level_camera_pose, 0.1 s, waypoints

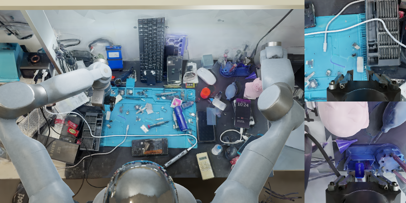R 479 1201 702, -2 90 44, -100 0 -3, 22. L -197 1222 456, -1 99 -10, -100 0 9, 31. Camera 1269, 1 93 38, 100 -1 0
R620800425498590544400500497022 L451806364499599490400500509031

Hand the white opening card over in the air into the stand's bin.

R620801426498589545400499498011 L451807364499599490400500509031
